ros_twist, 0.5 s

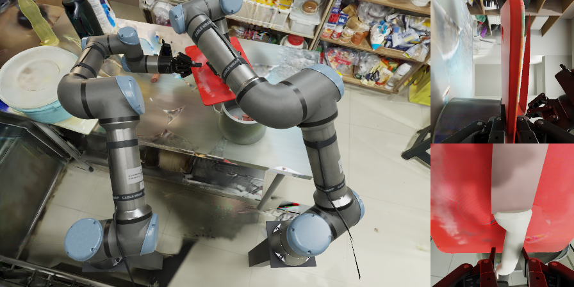R 581 -116 231, -51 -25 -83, 38 -92 5, 36. L 698 4 182, -8 -100 3, 0 3 100, 9. Camera -116 -42 1022, 46 -2 -89, -2 -100 1

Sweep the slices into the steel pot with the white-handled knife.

right_twist: {linear: {x: 0.000, y: 0.000, z: -0.019}, angular: {x: 0.00, y: -0.01, z: 0.00}}
right_gripper: {position: 0.050}
left_twist: {linear: {x: 0.000, y: 0.000, z: 0.000}, angular: {x: 0.00, y: 0.00, z: 0.00}}
left_gripper: {position: 0.000}
